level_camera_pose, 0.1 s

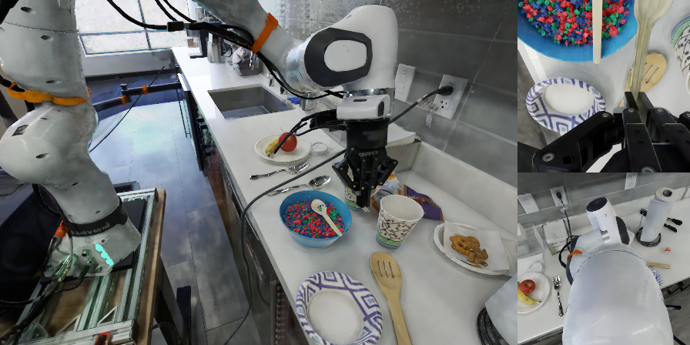R 206 348 400, 4 95 -31, 98 2 18, 9. Camera 506, -2 56 83, 100 3 0
R552587350504595469598502518009

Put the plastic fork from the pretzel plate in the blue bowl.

R543588352505594466599500517000
